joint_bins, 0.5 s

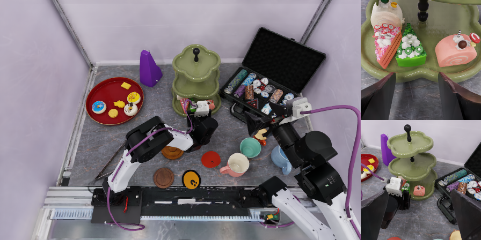R joints 30 26 52 -24 8 3, 200 -214 378, 93 37 4, 37 -93 -4, 87. L joints -58 128 67 35 -61 -22, 384 -36 49, 97 10 -21, 10 -99 1, 56. Camera -163 5 954, 49 4 -87, 2 -100 -3

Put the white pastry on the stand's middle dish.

128 128 128 128 128 128 255 131 91 114 50 129 71 190
